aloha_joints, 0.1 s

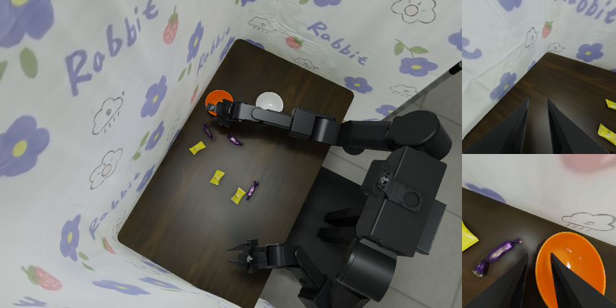R joints -37 2 18 -59 -1 4 51, 641 -112 52, 69 8 -72, 31 -93 19, 36. L joints -14 -23 -8 131 -4 47 -58, 315 348 166, 78 45 -44, 50 -86 0, 31. Camera 353 290 1291, 11 -22 -97, -88 -48 1
[-0.248, -0.393, -0.145, 2.285, -0.068, 0.825, -1.011, 0.31, -0.651, 0.028, 0.316, -1.026, -0.026, 0.072, 0.887, 0.36]

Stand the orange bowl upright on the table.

[-0.248, -0.393, -0.145, 2.285, -0.068, 0.825, -1.011, 0.32, -0.642, 0.026, 0.319, -1.026, -0.022, 0.066, 0.882, 0.00]
